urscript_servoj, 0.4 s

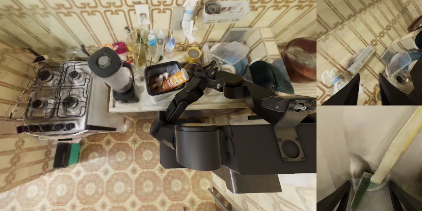R joints -50 -11 113 -9 -46 45 26, 441 -15 -121, -4 3 -100, 100 -2 -4, 62. L joints 7 -16 -18 138 -7 -29 -28, 334 37 391, 74 -66 14, -42 -61 -67, 31. Camera 43 313 822, 24 -1 -97, -2 -100 0
servoj([-0.8728, -0.1914, 1.9807, -0.1491, -0.8067, 0.7798, 0.4605]) # right
rq_move(97) # right
servoj([0.1181, -0.2708, -0.3105, 2.4064, -0.1255, -0.5031, -0.4865]) # left
rq_move(177) # left

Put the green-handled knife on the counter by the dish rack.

servoj([-0.8690, -0.2018, 1.9845, -0.1289, -0.8113, 0.7801, 0.4589]) # right
rq_move(102) # right
rq_move(174) # left
